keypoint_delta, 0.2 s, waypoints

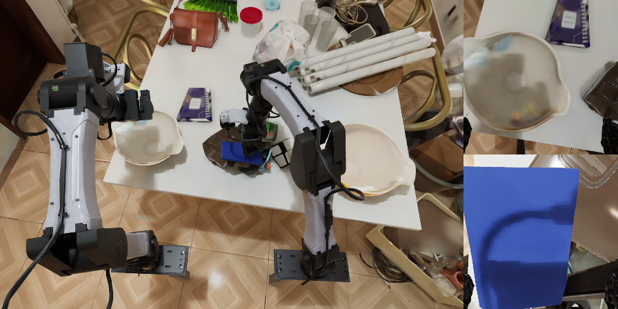R 56 728 421, -21 95 -22, -3 22 97, 92. L -239 563 413, 10 85 52, 99 -14 4, 94. Camera 858, 1 89 46, 100 -1 0

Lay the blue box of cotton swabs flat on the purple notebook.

R499526495517488480512507484 L500500500500500501500500501
